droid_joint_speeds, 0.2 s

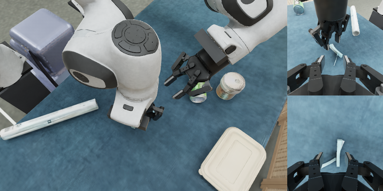R joints 13 23 8 -125 -5 147 47, 525 -48 67, 0 0 -100, -93 -38 0, 45. L joints -7 33 7 -102 -52 102 94, 561 62 132, -30 -73 -62, -92 38 1, 40. Camera 670 -192 599, -30 34 -89, 75 67 0

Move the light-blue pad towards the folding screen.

[0.02, 0.15, -0.02, -0.03, -0.05, 0.18, 0.04, 0.47, 0.01, 0.03, -0.01, 0.03, -0.01, -0.01, 0.01, 0.53]
